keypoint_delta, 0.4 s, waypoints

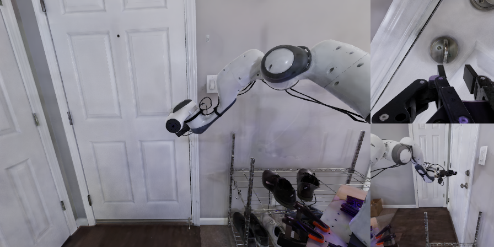R -54 183 973, 3 1 100, -83 55 2, 29. Camera 499, -1 26 97, 100 4 0

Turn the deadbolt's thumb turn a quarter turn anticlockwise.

R504499591504497500496501501
